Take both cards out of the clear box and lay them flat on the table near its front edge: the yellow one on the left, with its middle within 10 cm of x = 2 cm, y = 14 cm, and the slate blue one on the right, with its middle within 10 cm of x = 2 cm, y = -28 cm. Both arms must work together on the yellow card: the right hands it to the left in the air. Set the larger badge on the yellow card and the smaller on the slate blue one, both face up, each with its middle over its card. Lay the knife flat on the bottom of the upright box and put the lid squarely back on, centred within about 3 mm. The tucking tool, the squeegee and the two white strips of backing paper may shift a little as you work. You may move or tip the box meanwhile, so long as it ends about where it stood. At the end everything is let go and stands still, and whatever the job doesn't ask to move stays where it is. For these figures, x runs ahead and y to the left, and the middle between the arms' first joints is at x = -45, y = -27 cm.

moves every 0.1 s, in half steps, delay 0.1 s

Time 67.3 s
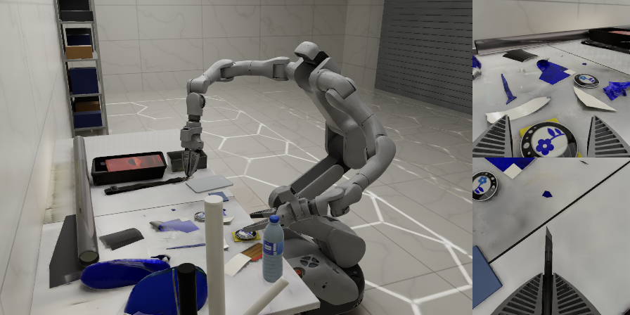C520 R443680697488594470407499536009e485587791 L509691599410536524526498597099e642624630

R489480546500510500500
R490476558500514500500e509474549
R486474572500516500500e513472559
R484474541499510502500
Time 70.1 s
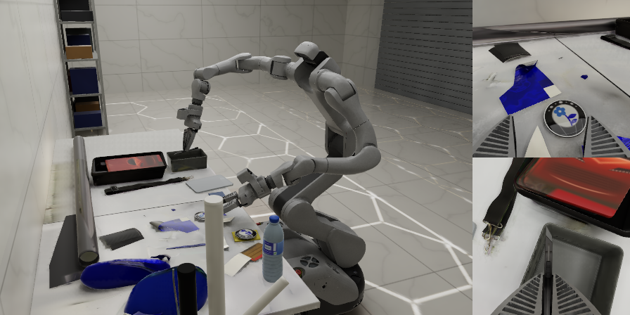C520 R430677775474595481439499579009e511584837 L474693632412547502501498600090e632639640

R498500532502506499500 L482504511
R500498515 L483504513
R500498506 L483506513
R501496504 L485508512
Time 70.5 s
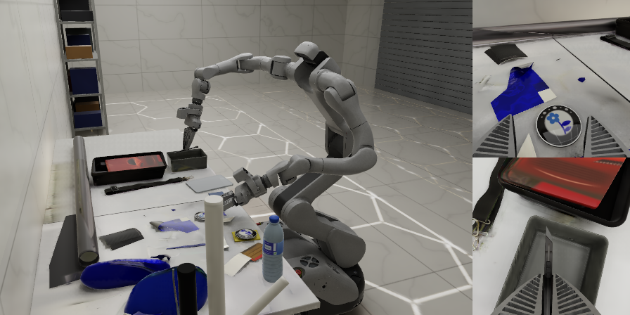C520 R429677780473595482442499581009e513584838 L471694635411547501500499600090e629641641

R501496504 L486508510
R501498502 L490506509
Re501486502 L489504507
Re501486502 L489504507
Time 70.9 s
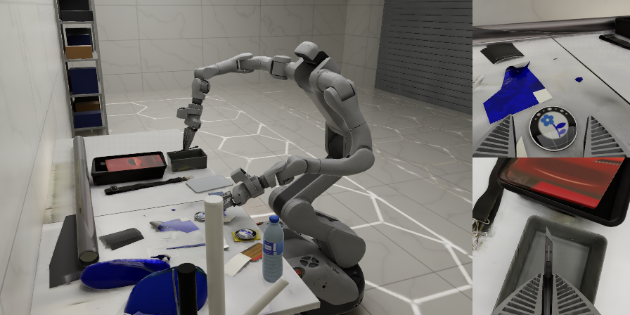C520 R431679781474595483442499581009e513584838 L469696637412547501500499600090e627642641

R480476489497500505500 L489504507
R495492495 L491504506
R507508502 L493502504
R504504501 L495500503
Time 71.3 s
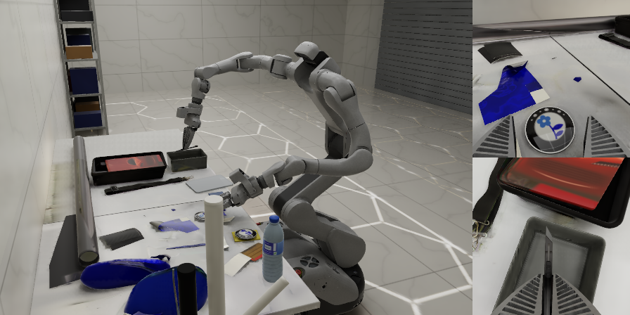C520 R429677781473595483442498581009e513582838 L467697639412547501500498600090e625643642

L496498501
hold
hold
hold
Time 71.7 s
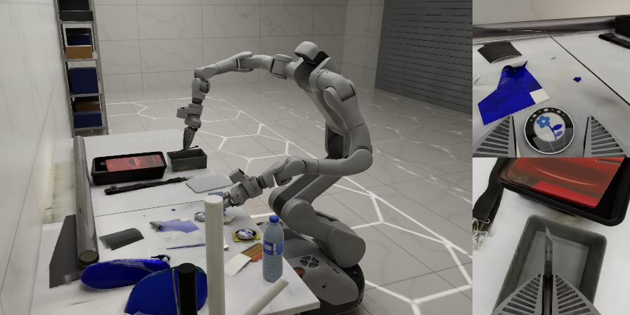C520 R429677781473595483442498581009e513582838 L467697639412547501500499600090e625643642

hold
hold
R503520503 L494512500500496500500
R507540502 L491522498500490500500
R509554504 L493520498502494499500
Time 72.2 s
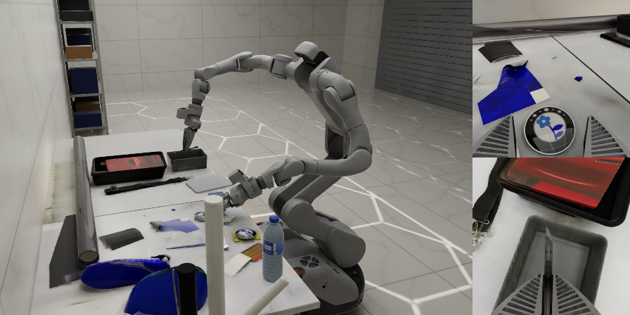C520 R429679781473595483442498581009e513583838 L466698639412547499498499600090e624644642

R507556502 L496512499
R505556503 L496510501
R503554503 L497510503
R504554501 L497508503
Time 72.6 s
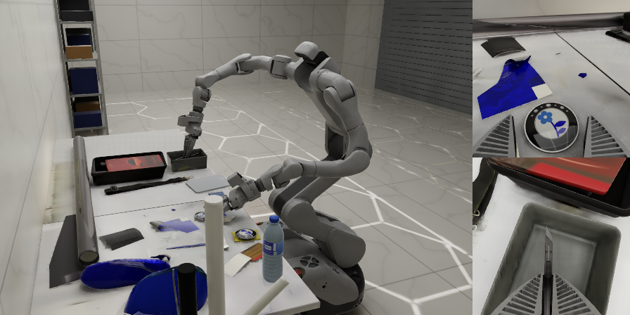C520 R430689781473595483442498581009e514585838 L465701638412547497496498600090e623645644

R504554501 L499506502
R505542503 L499504502
R505528503
R502522501 L501500504500500500495
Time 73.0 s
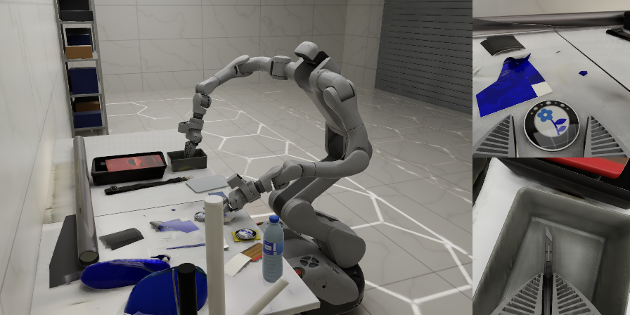C520 R430697781473595483442498582009e513587837 L465703638412547497496498600090e623645644

R503522503 L501500504500500500495
R503516503 L501500502500500500489
R505508503 L500500500500500500489
R504504501500500500520 L500500500500500500489
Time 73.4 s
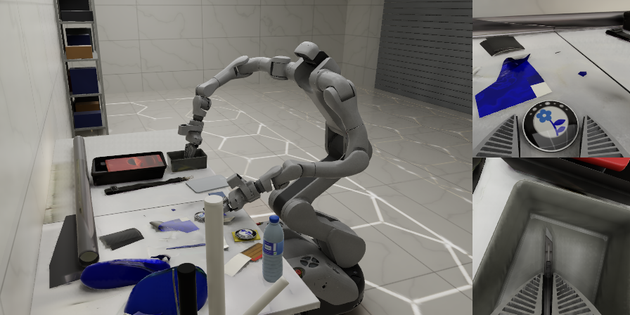C520 R430700781473595483442498582009e512588837 L465702638412547497496498600077e623645644

R502504501500500500520 L500500500500500500489
R504504501500498500511 L500500500500500500489
R505504503 L500500500500500500489
R504504501 L500500500500500500495
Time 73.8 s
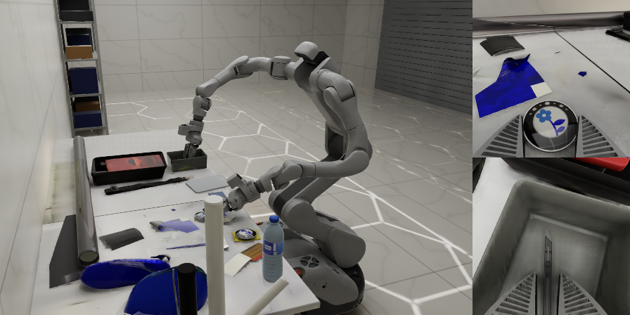C520 R430700781473595482442498581026e513588837 L465702638412547497496498600067e623645644

L500500500500500500495
R502470499 L500500500500500500495
R500440500 L500500500500500500505
R494440500
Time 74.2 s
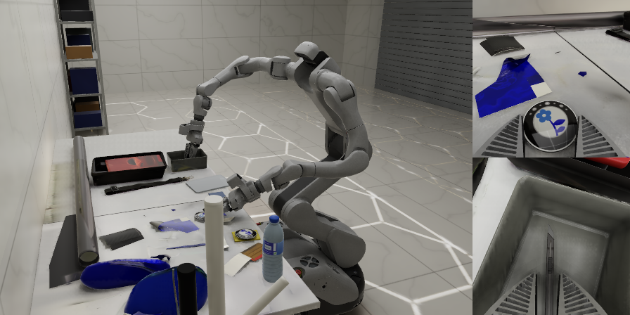C520 R431698781474595482441499581026e513587837 L465702638412547497496498600067e623645644

R494436500
R496428499
R492438500
R494432500 L500482500
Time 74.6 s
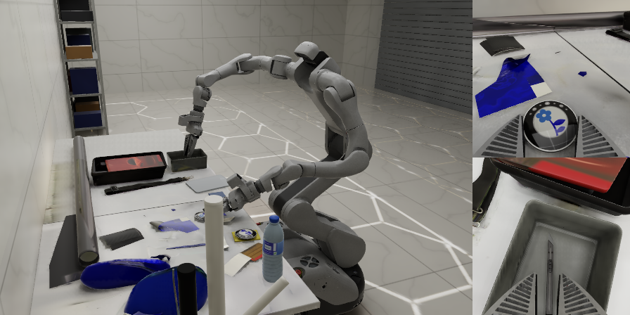C520 R431686781474595482441499581026e514584838 L465702638412547497496498600067e623645644

R496416499 L500466500
R494440500 L501468498
R496476501 L503480497
R498492501 L503488497
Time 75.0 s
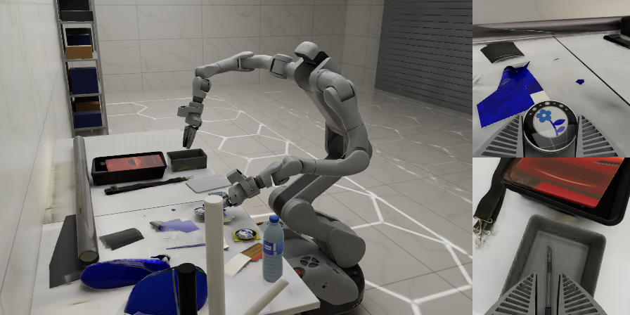C520 R430675781473595482441499581026e514582839 L465697639412547498496498600067e623645644

R498494501 L501490498
R498494501 L501490496
R498494501 L501490496
R498494501e498486499 L501488496
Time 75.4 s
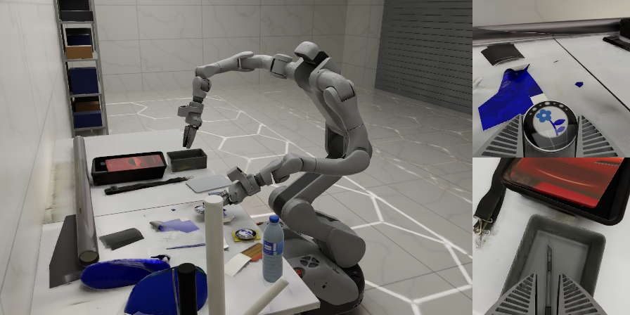C520 R430675781473595482441499581026e514582839 L465695639412547498496498600067e623645644

Re499484498 L501492496
R483482492 L501496496
R497498497 L501498496
R504508501 L501500496
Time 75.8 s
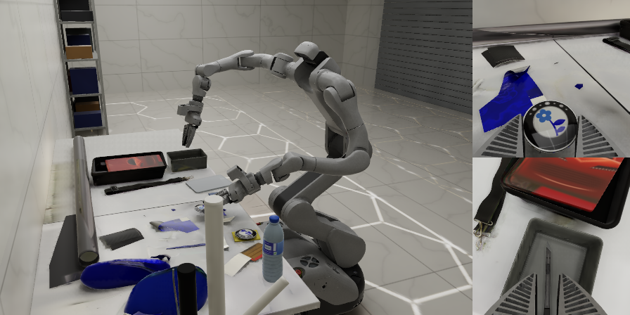C520 R430673781473595482441498581026e514580839 L465694639412547498496498600067e623645643

R502506501 L501500496
R502502501 L501500496
hold
hold
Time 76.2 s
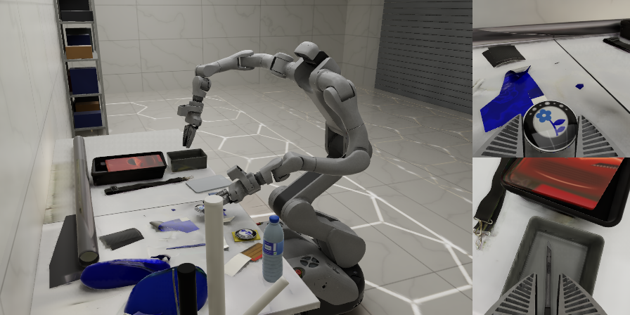C520 R430674781473595482442498581026e514580839 L465694639412547497496498600067e623645643

hold
hold
hold
R505500488502496508540 L508498529500502500500
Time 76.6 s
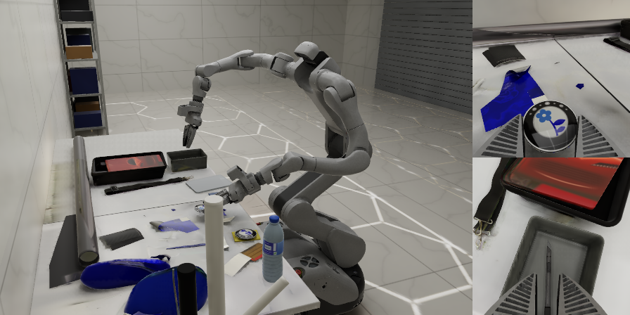C520 R430674781473595482442498581027e515580839 L465694639412547497496498600067e624645644

R510500477504492515540 L517498558500504500500
R515500471505488519526 L522504577499506498500
R512498482504492514508 L517504547
R494480477503492518500 L517502547500504500500
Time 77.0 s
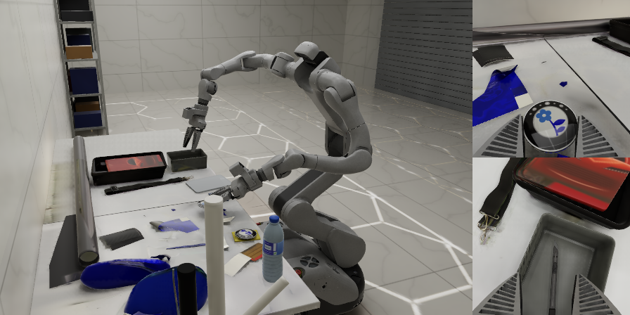C520 R435677778467593484437492578068e519581841 L468693648412547499499499600067e626645646

R489474472504490524500 L518502561
R488468462505488528500 L522500575500506500500
R475460469502492522500 L515498548
R489472472503492518500 L515500548500504500500
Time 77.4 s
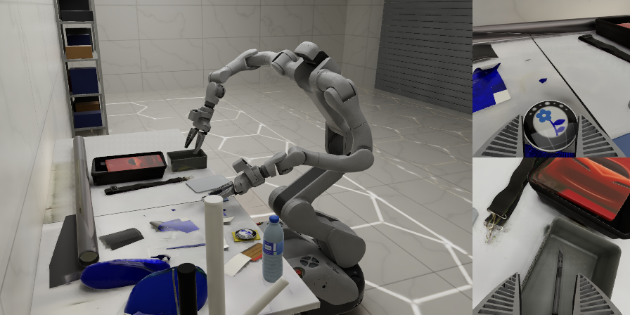C520 R437676773457589485434481573069e523579843 L471693659412547502501499600067e629646649

R500486475506490521500 L518500561
R503486466504486524500 L521500573502506499500
R490474471501490518500 L515500548
R490474471503492518500 L516502545
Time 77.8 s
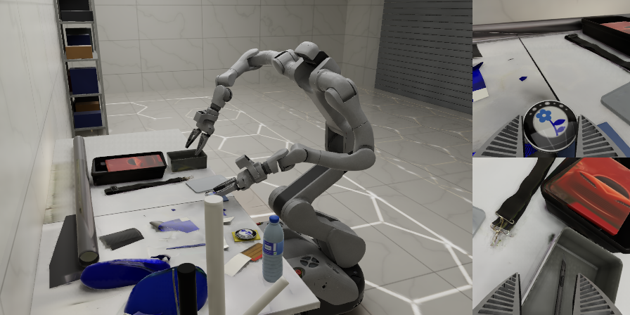C520 R439676769448584484432471567069e526579844 L474693671412547505505498600067e631646651

R501486473506490521500 L520502561498504501500
R519500470507488519500 L522500575500506500500
R524502465508484523500 L516518554
R526502458508480529500 L512538538501502502500
